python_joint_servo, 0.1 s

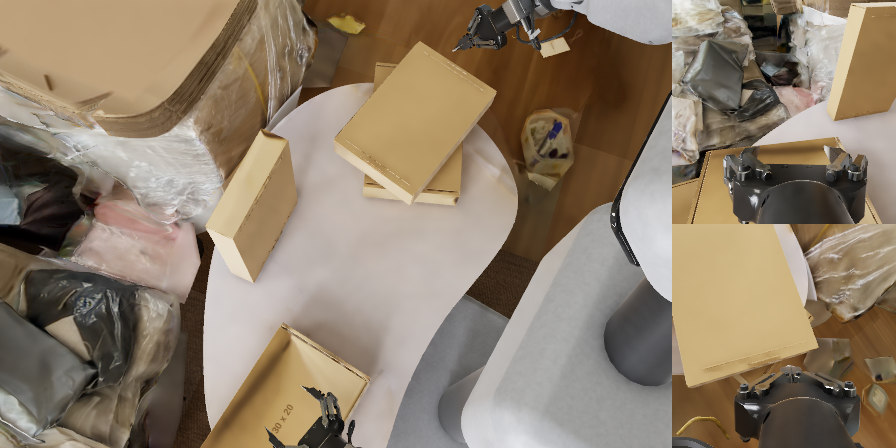R joints -75 20 19 63 7 20 -39, 397 -596 131, 49 23 -84, 84 -39 38, 0. L joints 112 -72 -27 -123 -13 15 -4, 302 207 169, 80 -13 -58, -15 -99 1, 88. Camera 187 226 1352, 17 -28 -95, -85 -52 0
right.servo_j([-1.301, 0.350, 0.332, 1.104, 0.125, 0.349, -0.676])
right.gripper.move(0.000)
left.servo_j([1.953, -1.257, -0.469, -2.148, -0.218, 0.263, -0.063])
left.gripper.move(0.088)

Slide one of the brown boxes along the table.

right.servo_j([-0.994, 0.505, 0.194, 0.815, -0.086, 0.501, -0.738])
